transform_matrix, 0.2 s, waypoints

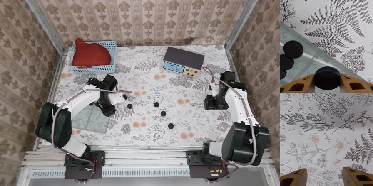R 234 -349 97, 15 -1 -99, 0 -100 1, 41. L 237 194 64, 1 0 -100, -87 -50 -1, 28. Camera -156 -6 944, 49 3 -87, 0 -100 -4
right matrix: 0.989 0.002 0.150 0.234 0.003 -1.000 -0.006 -0.349 0.150 0.006 -0.989 0.097; gripper: 0.041
left matrix: 0.500 -0.866 0.006 0.237 -0.866 -0.500 0.002 0.194 0.001 -0.006 -1.000 0.064; gripper: 0.028

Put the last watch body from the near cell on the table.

right matrix: 0.989 0.000 0.148 0.234 0.001 -1.000 -0.007 -0.349 0.148 0.007 -0.989 0.098; gripper: 0.040
left matrix: 0.790 -0.612 -0.010 0.232 -0.613 -0.790 0.003 0.112 -0.010 0.004 -1.000 0.057; gripper: 0.018
